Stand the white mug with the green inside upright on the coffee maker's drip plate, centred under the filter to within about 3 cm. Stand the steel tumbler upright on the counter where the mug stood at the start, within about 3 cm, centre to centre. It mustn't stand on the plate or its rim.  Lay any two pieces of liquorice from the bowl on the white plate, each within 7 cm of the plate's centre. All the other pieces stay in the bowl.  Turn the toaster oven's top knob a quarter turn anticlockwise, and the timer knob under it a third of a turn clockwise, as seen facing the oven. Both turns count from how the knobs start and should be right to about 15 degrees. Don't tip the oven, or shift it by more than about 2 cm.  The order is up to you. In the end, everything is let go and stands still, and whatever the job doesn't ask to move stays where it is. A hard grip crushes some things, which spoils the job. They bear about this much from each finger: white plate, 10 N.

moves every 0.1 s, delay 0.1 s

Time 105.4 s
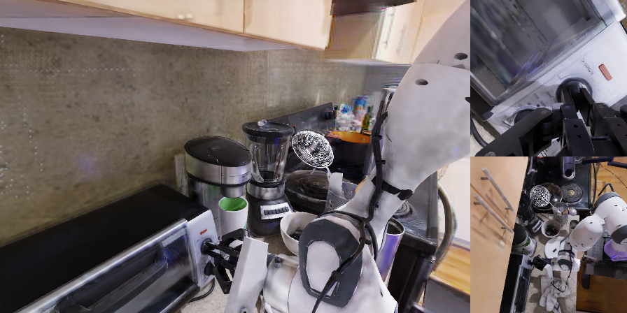C521 R484595356424519562522418553010e594480312

R505496496531493474491
R505496496525495480491
R505496496516497487491
R505496496509499492491
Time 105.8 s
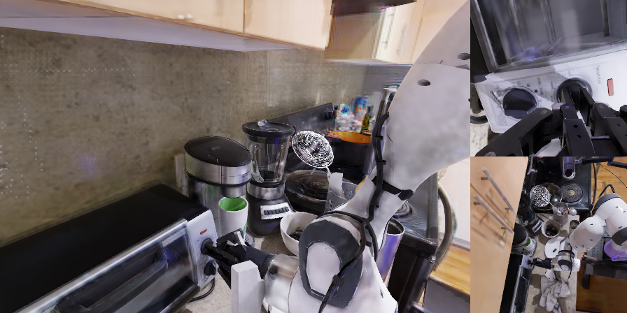C521 R484595356424519562496403526010e593480311

R505496496505500496491
R504497497503500497491
R500500500500500500491
hold
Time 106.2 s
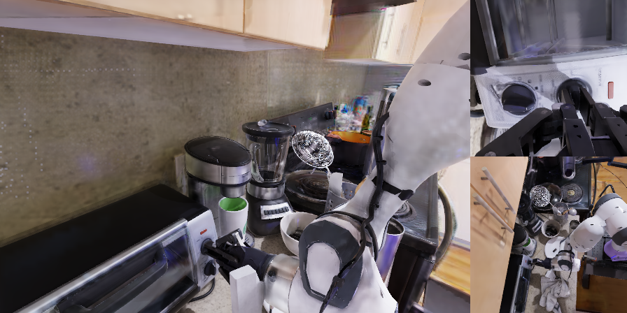C521 R484595356424519562492403521010e593480311

hold
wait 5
R500500500500500500521
R500500500500500500521
R500499500500500500521
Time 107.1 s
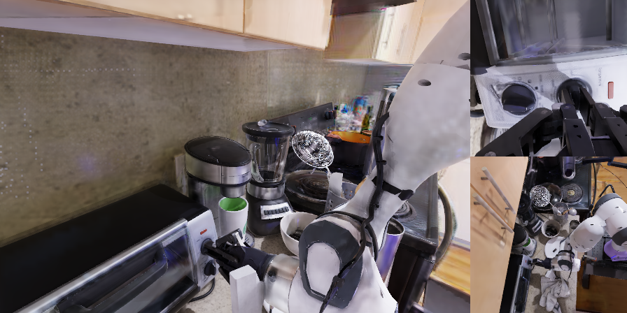C521 R484595356424519562492402521014e593480311

R501500500500500500512
R510494493
R519488485
R534478473500500500531
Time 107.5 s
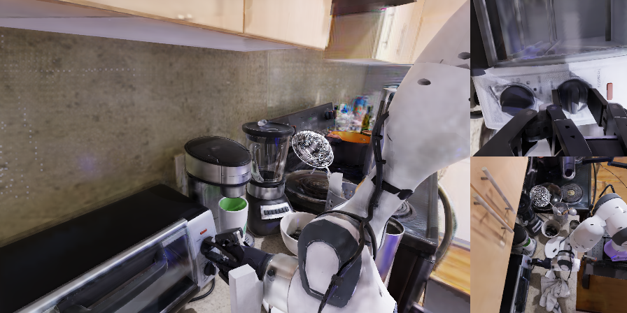C521 R483595356423519561492403521031e594480310

R549468463500501500531
R553472462500501501540
R553479465500502501540
R542486478501502501536
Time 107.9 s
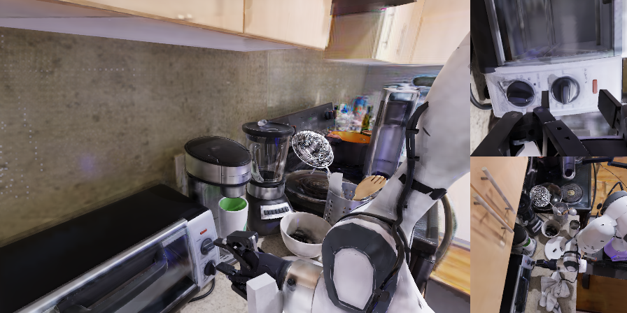C521 R491591347423521560491403522055e600476305

R530491490501502501527
R520491498502503502518
R515491501502503502509
R513491501502503502500
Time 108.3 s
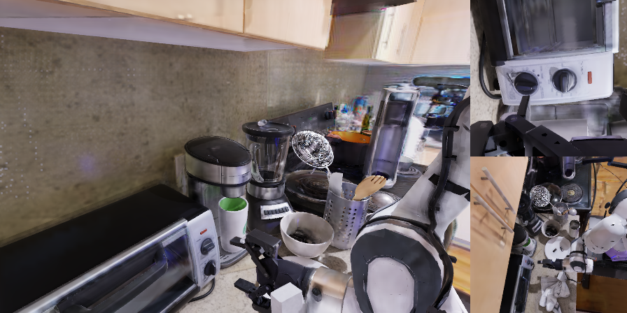C521 R497591342422521559490403522087e605473301

R512491501502503502500
R511492500501502502500
R508493500
R505495500
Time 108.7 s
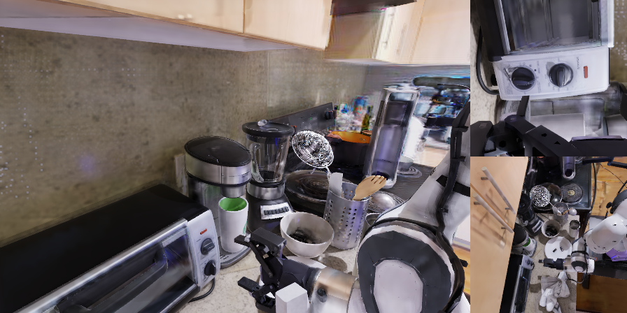C521 R499589343423520561492403521087e606472300

R502498501
hold
R498502502
R498502501
